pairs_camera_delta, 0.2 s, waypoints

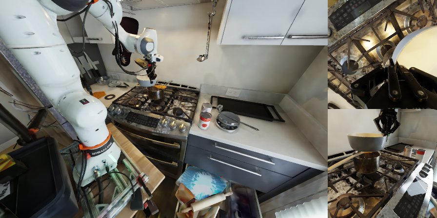R -102 -222 848, -6 75 65, -56 -56 60, 6. Camera 570, -2 -81 -59

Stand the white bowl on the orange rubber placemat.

position x=-69 y=-12 z=+24 rotation rx=+0.7 ry=+2.5 rz=+0.4 grip=-5
